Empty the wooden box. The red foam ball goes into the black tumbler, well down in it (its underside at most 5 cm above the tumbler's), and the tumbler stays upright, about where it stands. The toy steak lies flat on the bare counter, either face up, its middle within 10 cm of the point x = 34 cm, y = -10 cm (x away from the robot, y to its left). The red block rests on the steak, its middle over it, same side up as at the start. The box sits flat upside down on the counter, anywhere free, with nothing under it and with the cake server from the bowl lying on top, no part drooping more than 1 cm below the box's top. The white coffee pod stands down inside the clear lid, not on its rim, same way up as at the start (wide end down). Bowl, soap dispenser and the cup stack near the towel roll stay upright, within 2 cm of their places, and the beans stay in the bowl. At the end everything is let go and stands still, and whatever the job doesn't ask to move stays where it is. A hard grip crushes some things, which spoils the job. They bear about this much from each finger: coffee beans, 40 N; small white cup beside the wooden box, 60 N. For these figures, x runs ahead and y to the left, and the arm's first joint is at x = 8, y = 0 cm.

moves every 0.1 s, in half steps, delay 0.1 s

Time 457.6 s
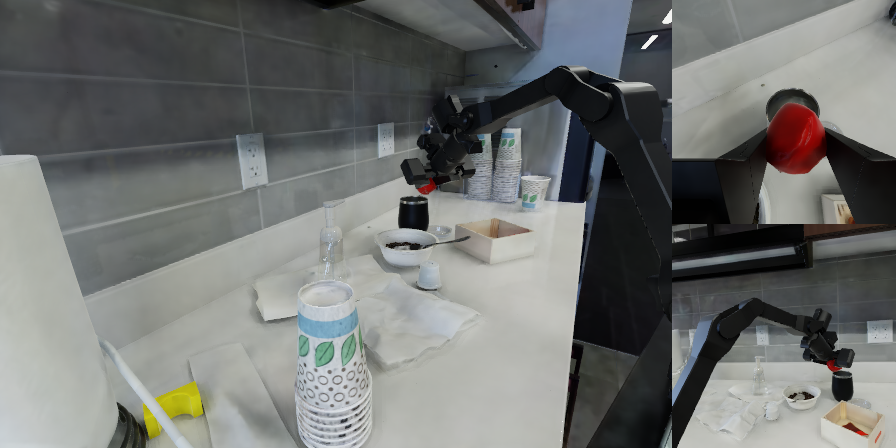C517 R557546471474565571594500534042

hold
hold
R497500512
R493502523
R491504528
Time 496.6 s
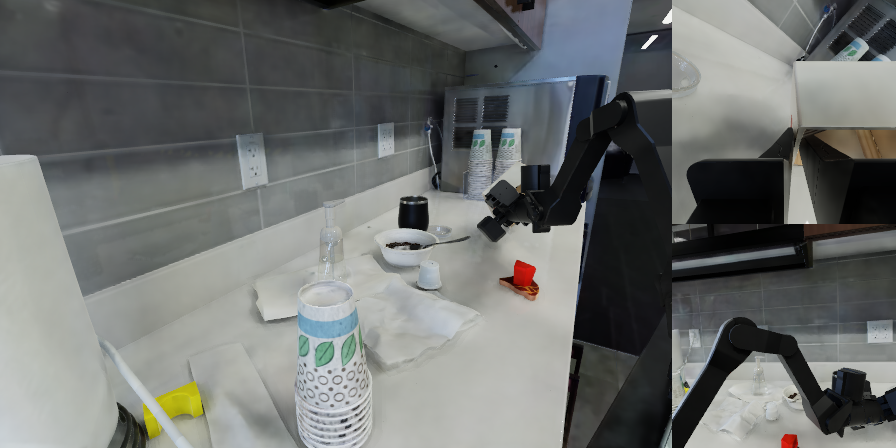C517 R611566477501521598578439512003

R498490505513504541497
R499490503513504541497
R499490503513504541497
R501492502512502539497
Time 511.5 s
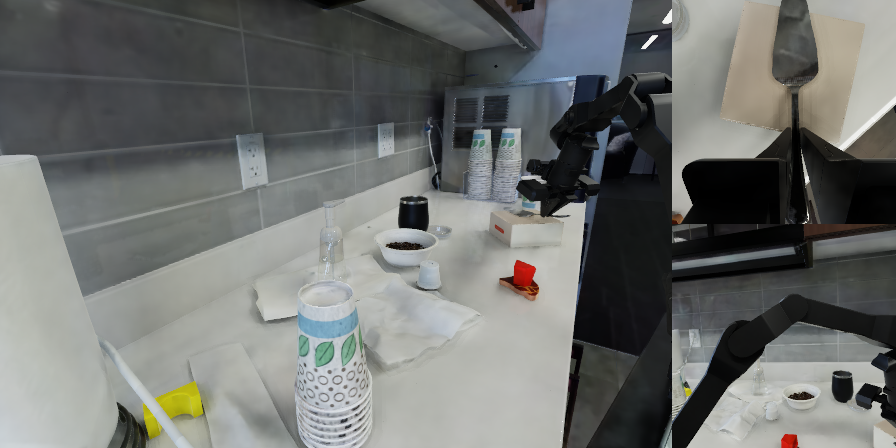C517 R630566456491593535598501522006

R500502500498500501525
R501500502500500500521
hold
R500488496
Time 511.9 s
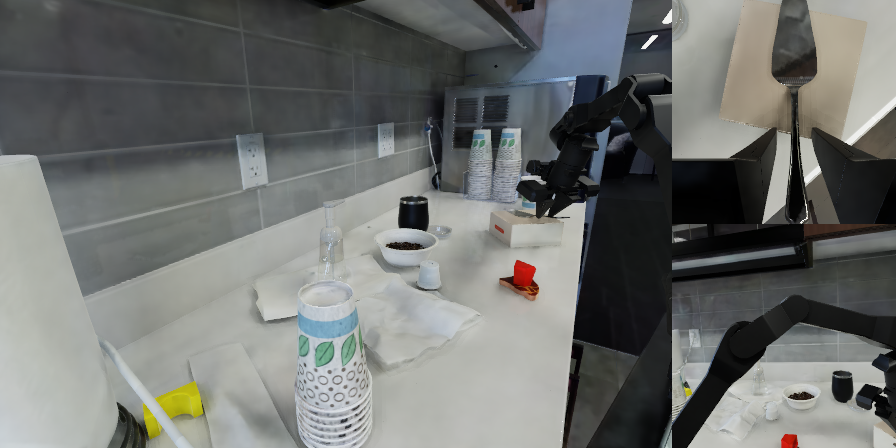C517 R630566456491593534598501522031

R501476493
R501472493
R501472493500500500526
R501470493500500500526
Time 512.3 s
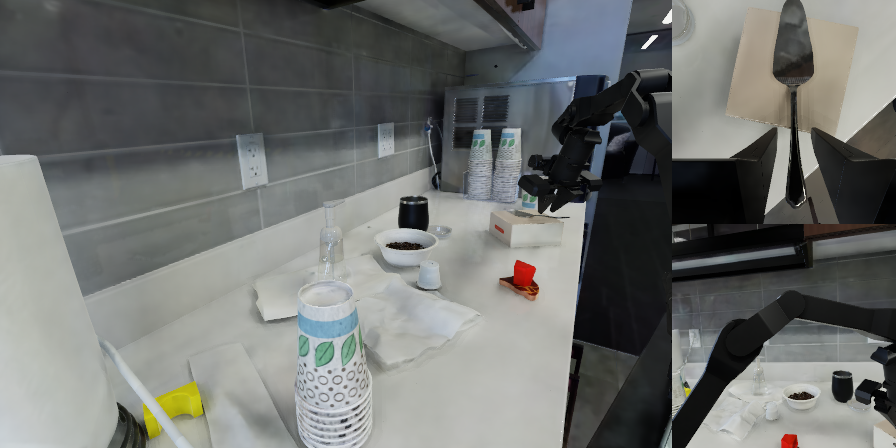C517 R630562455491594534598502521037

R502478495500500500513
R501490497
hold
hold
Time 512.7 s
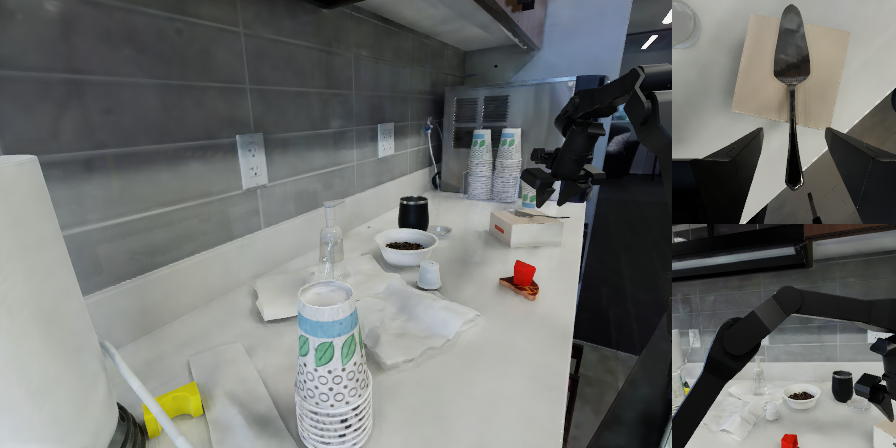C517 R631559454491594534598502521056

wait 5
R494500501502498499500
R478502504504496498500
R454504506504494500500
R432504506507490501500
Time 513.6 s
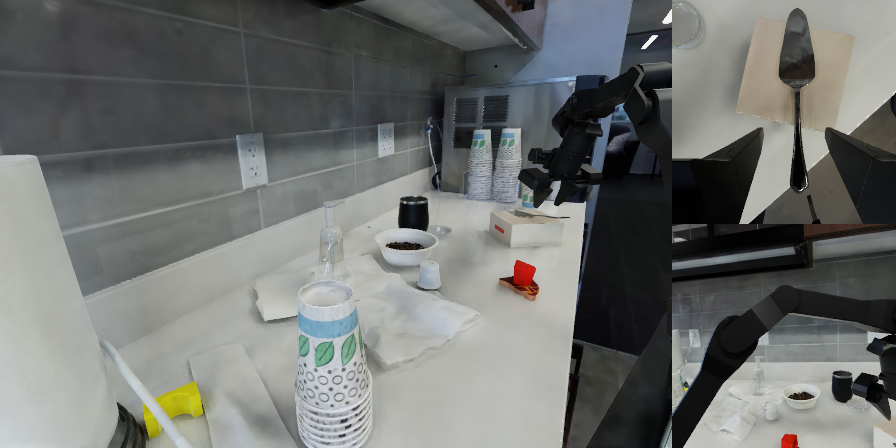C517 R628559454491593535597501523056

R414506501509488500500
R395508497512486501500
R380510490514484502500
R370512477516482501500
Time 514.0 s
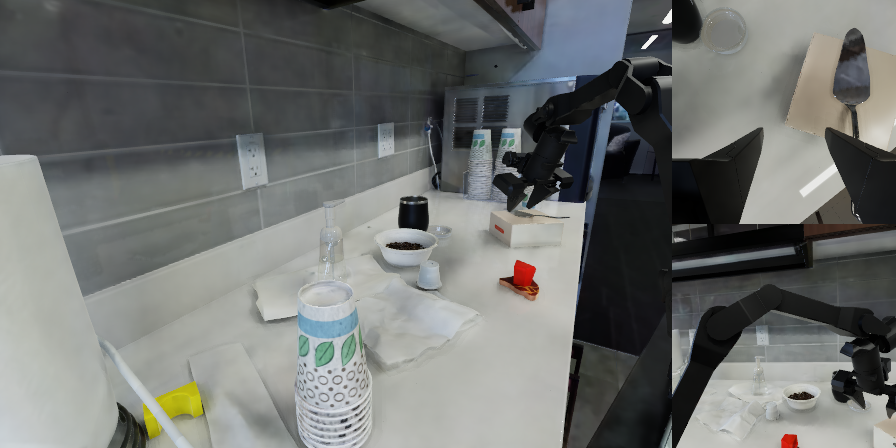C517 R609560454487590541595499532056

R366514464517480503500
R364516451516480506500
R367516439515480508500
R373516427515478508500
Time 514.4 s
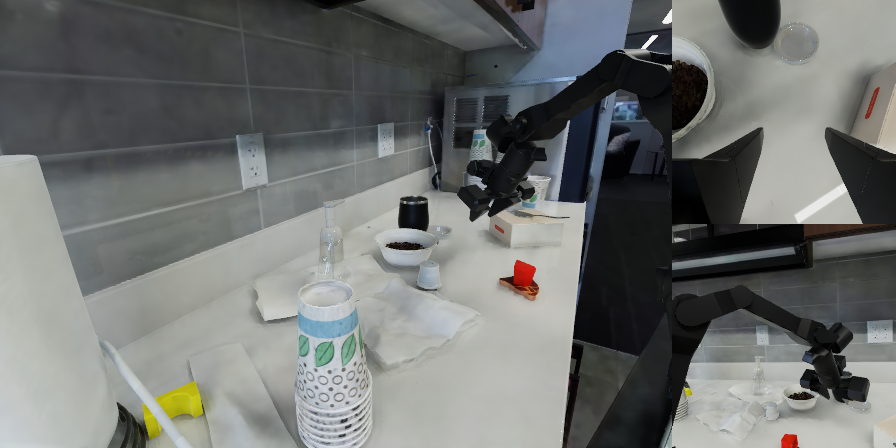C517 R583563446478585549589498545056

R384516418516478510500
R398520411516480510500
R411518409514480511500
R425516412512482512500
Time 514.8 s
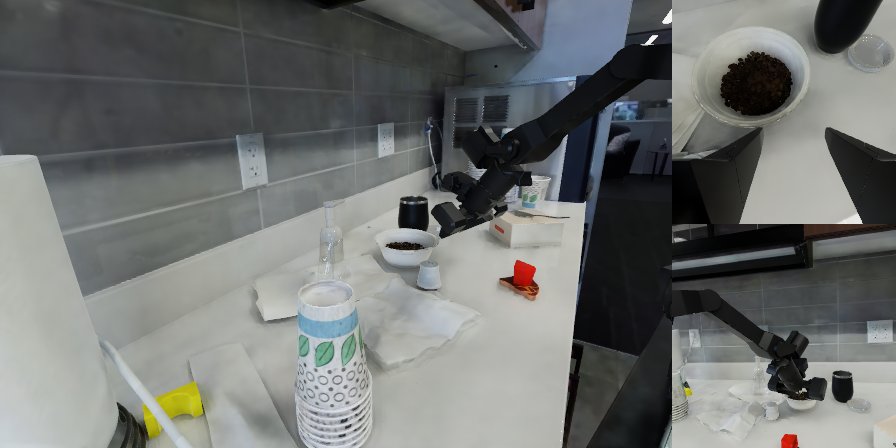C517 R563566431466578553583498556056

R438516416510484511500
R452516426507486510500
R464512437504488509500
R478506453503492507500
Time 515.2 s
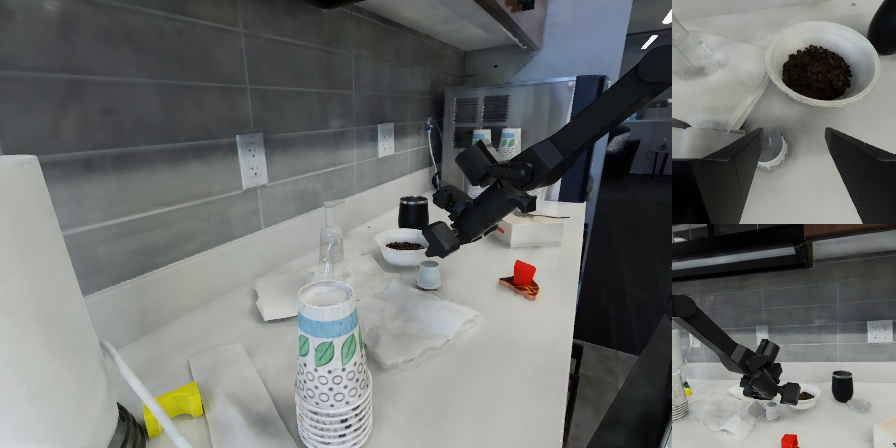C517 R549569413453571553575499566056

R488504470502496504500
R495504489
hold
hold
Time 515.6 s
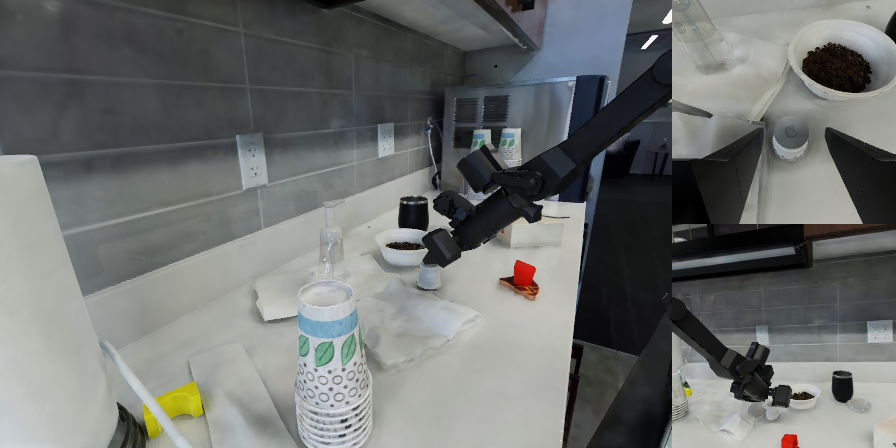C517 R547570408450569552573500569056

hold
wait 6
R496510502
R493522503
R491528504
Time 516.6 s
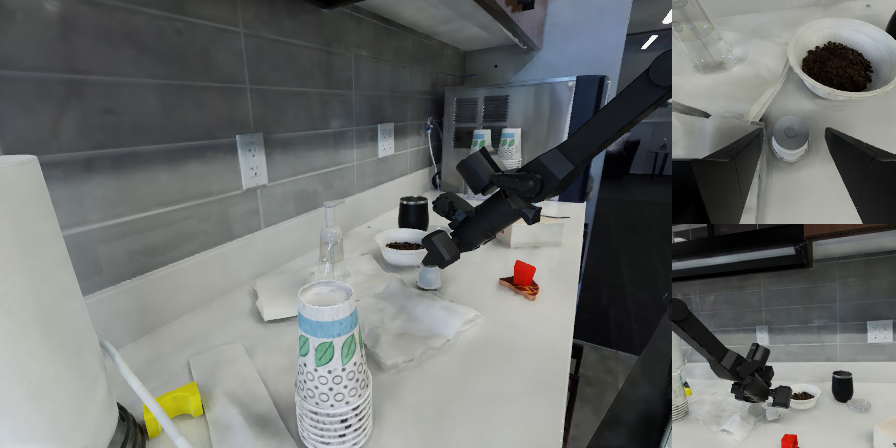C517 R546571408450569553573500569056

R492528506
R494528507
R497518504
R498508501500500500495
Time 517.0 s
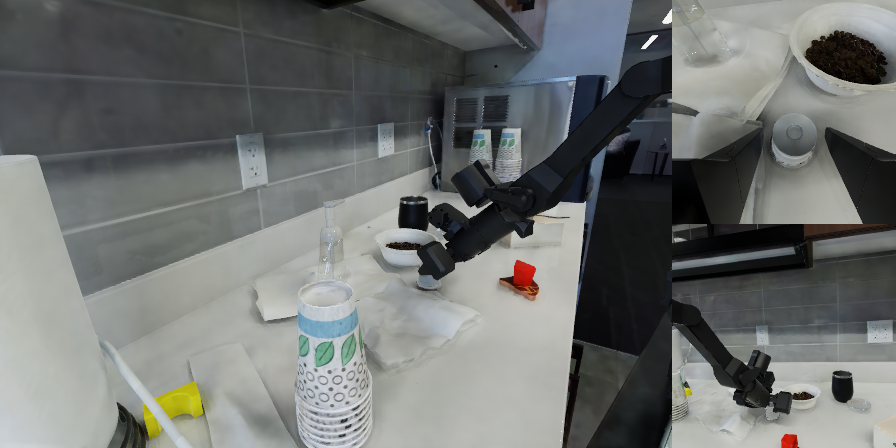C517 R545577409450569553573500569056

R498506501500500500495
R500506500500500500490
R500502500500500500490
R500500500500500500490
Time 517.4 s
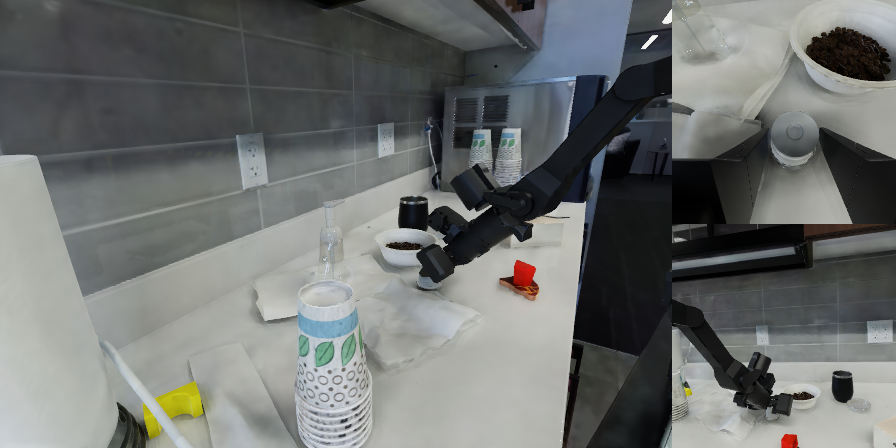C517 R545578410450569553573500568045

R500500500500500500490
R500500500500500500490
R500500500500500500490
R500500500500500500490
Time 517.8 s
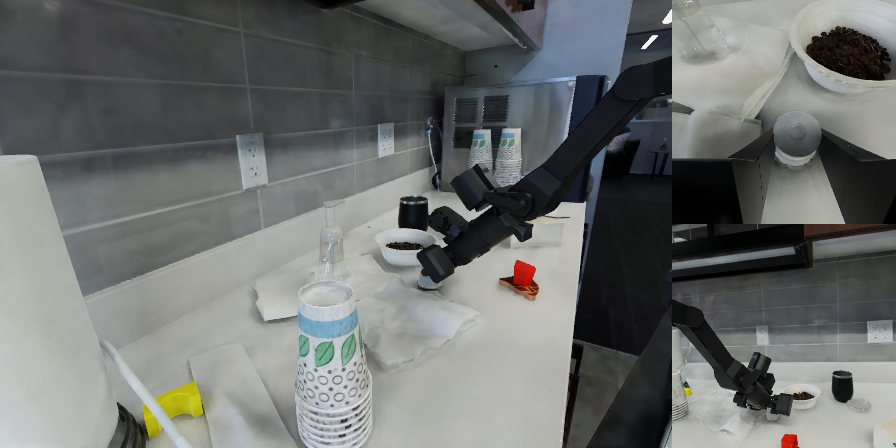C517 R545578409450569553573500568032

R500500500500500500490
R500500500500500500495
R500500500500500500495
R503488501500500500495
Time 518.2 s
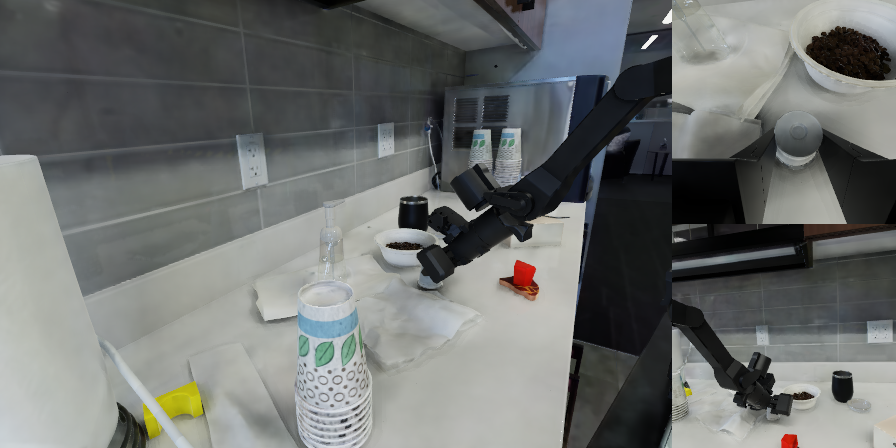C517 R545578409450569553573500568031

R506476499500502500505
R508470498
R509470500
R504482500
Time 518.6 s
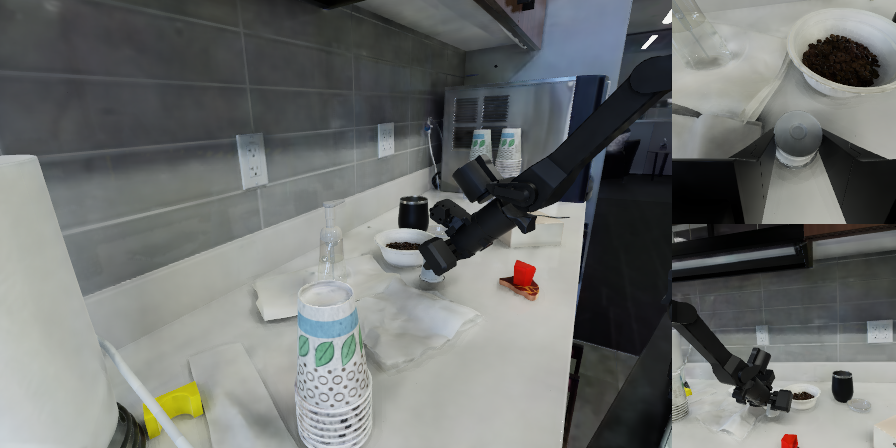C517 R546574409451569553573500568031

R510484502501502502500
R516480501500504500500
R521478501500506500500
R519476502
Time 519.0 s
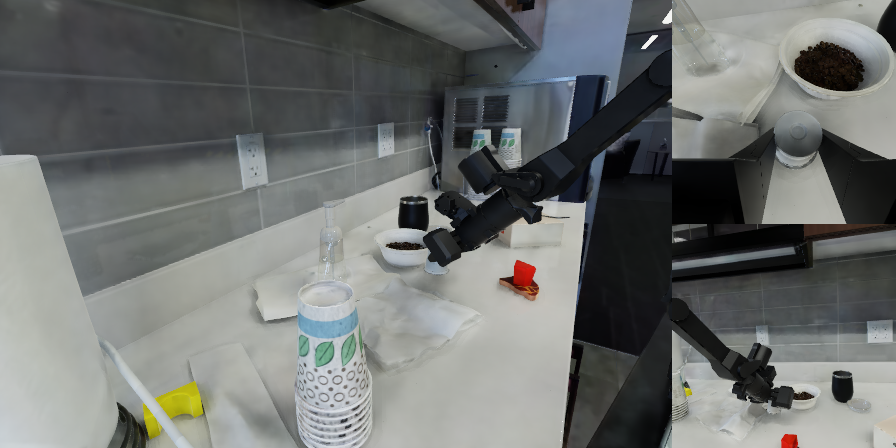C517 R548570410452569554575501566031

R520476504500506500500
R519476502
R517478503500504500500
R519478502500504500500
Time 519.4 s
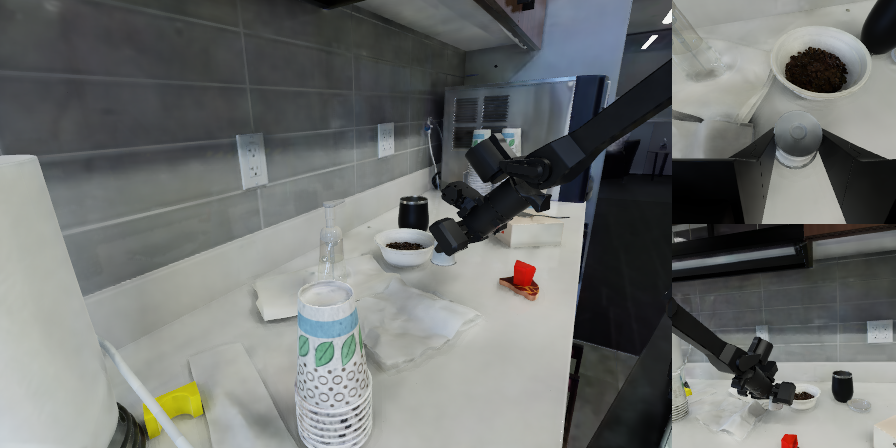C517 R552565410454569556577500564031

R521478501500506500500
R519476502501506502500
R514482502
R507490501
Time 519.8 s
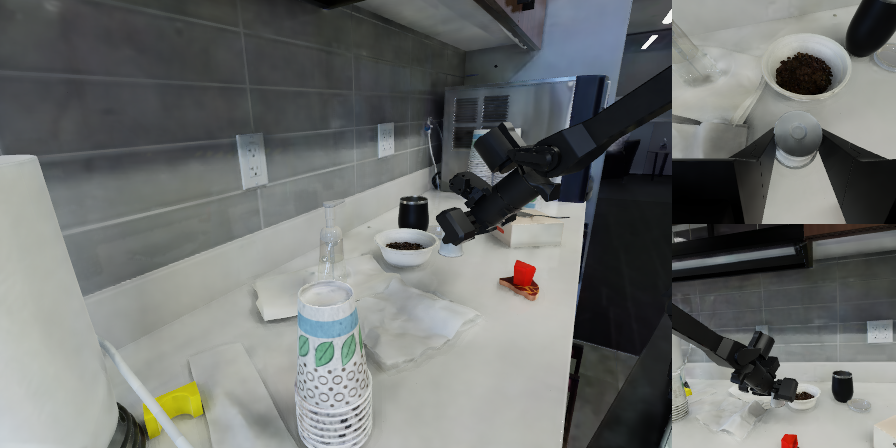C517 R556561411456569557579500561031

hold
hold
hold
R500498504
R498492523
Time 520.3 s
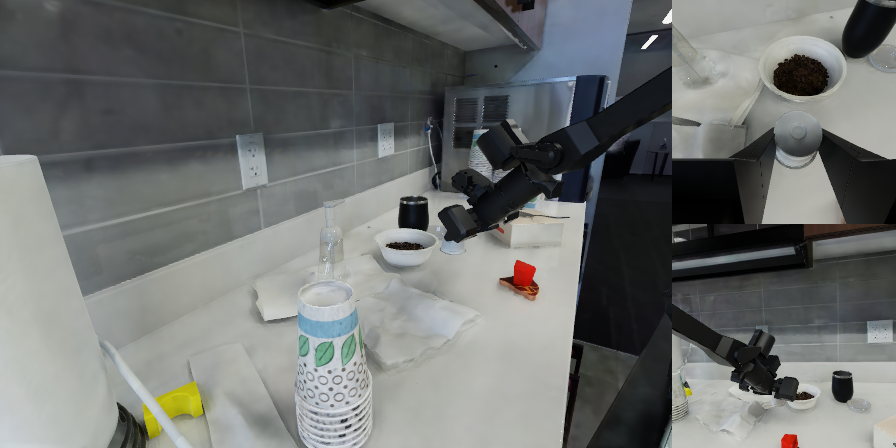C517 R556560411456569558580501560031

R497486550500502500500
R498482576500504500500
R503484596499504503500
R509488613
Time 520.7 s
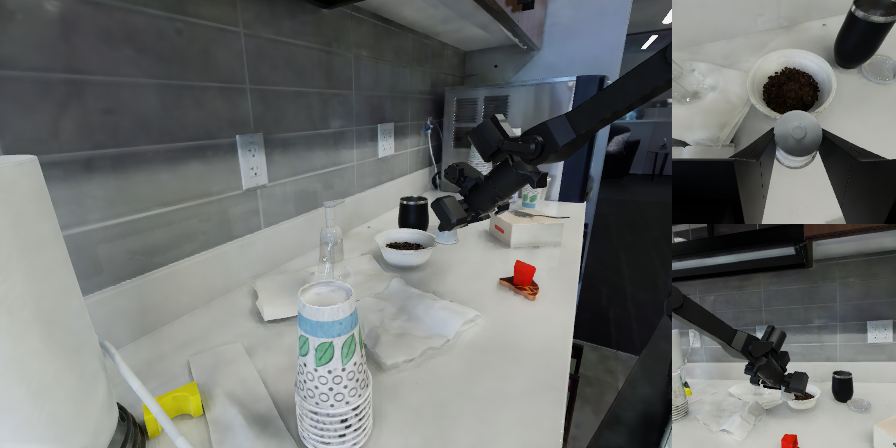C517 R556558422456569558581501559031

R518492627500504504500
R528500635500504504500
R539510634500504504500
R550518629500504504500
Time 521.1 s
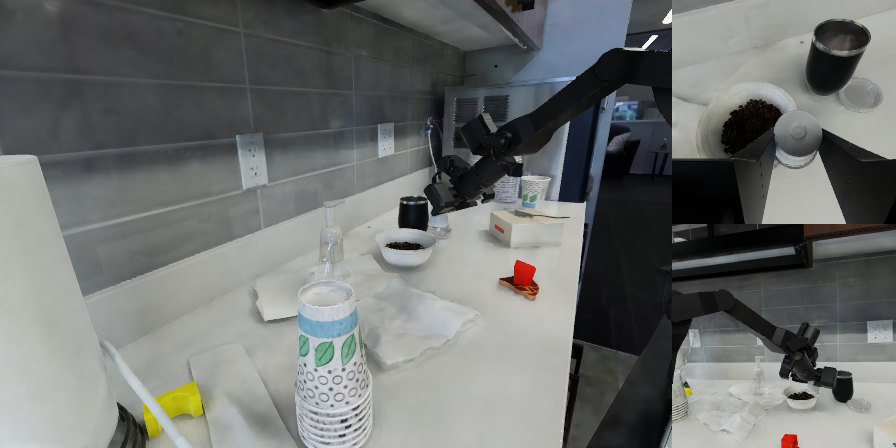C517 R560558448456568559582505557031

R558524623502504504500
R561528611502504504500
R559532592502504504500
R554530572
